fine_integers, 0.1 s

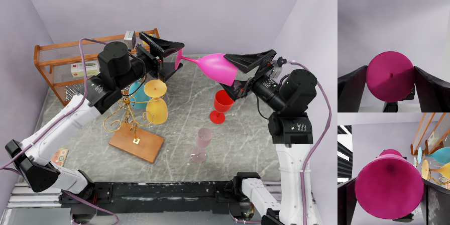R 241 -177 470, 80 60 1, 0 1 -100, 89. L 293 -42 470, 65 -76 -1, 0 -1 100, 75. Camera -189 -3 949, 51 -2 -86, -1 -100 2
24126,-17749,47006,-14393,7279,-7267,8912,29290,-4213,46983,15056,5610,5572,7542

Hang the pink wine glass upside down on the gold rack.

23557,-18885,46708,-14483,7364,-7284,9000,29289,-4213,46985,15055,5610,5571,6072
